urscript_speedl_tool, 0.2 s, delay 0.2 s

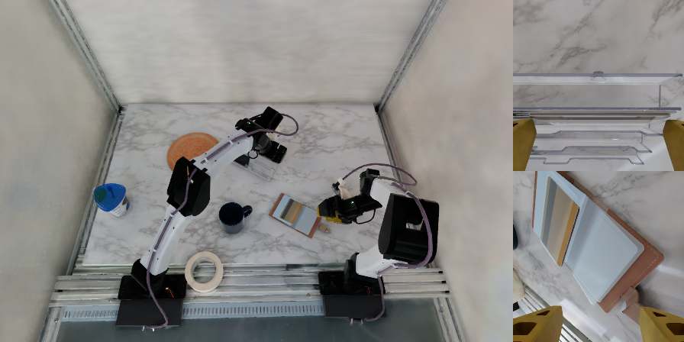R 248 915 375, -66 75 1, 75 66 0, 50. L 62 874 613, 24 89 38, 86 -1 -51, 85. Camera 970, 2 86 51, 100 -2 0

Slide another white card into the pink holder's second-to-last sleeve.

speedl(in_tool([0.000, 0.000, 0.000, 0.00, 0.00, 0.00]), a=5) # right
rq_move(119) # right
speedl(in_tool([0.009, 0.004, -0.019, -0.01, 0.17, 0.00]), a=5) # left
rq_move(32) # left
